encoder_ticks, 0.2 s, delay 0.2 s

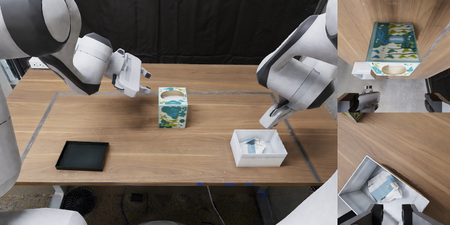R joints 14 7 -31 -144 27 144 -29, 435 -366 140, 2 21 -98, 58 -80 -16, 22. L joints 4 26 -9 -112 -69 118 -3, 596 67 196, 2 -86 -50, 100 2 -1, 77. Camera -103 17 715, 72 -3 -69, -2 -100 3
2212,2123,1696,409,2351,3688,1713,22,2095,2348,1944,768,1264,3390,2011,77

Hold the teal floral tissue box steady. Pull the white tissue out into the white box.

2211,2037,1682,392,2258,3634,1799,24,2095,2348,1944,768,1263,3390,2012,78
